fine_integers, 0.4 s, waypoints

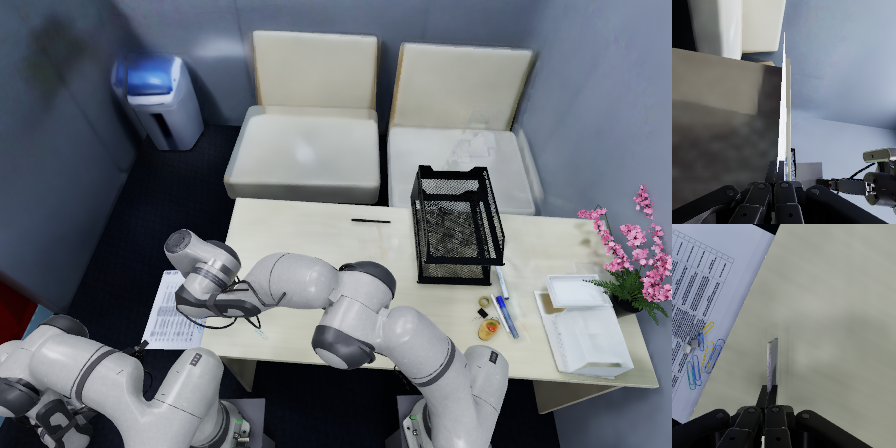R 355 318 91, 2 -9 -100, 36 -93 9, 2. L 258 585 -52, 76 -64 12, 2 21 98, 2. Camera -143 -1 1271, 54 -3 -84, -2 -100 2
35535,31761,9106,29946,5603,15,247,25838,58546,-5238,12786,7397,5742,190

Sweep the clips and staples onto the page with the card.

36693,19590,8993,29219,4213,174,0,25849,58276,-5130,12774,7374,5718,5
